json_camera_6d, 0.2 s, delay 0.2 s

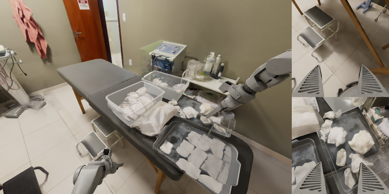R 422 103 725, -17 57 80, 90 -25 37, 109. L -222 459 802, -2 42 91, 100 -1 3, 119. Base. Camera 648, 2 -81 -59
{"right": {"position": [0.422, 0.103, 0.725], "rotation": [-0.410, -0.781, 0.471, 0.896, -0.250, 0.367], "gripper": 0.109}, "left": {"position": [-0.222, 0.459, 0.802], "rotation": [-0.020, -0.908, 0.419, 1.000, -0.009, 0.027], "gripper": 0.119}, "base": [0.000, 0.000, 0.000]}

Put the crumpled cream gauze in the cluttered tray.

{"done": true}
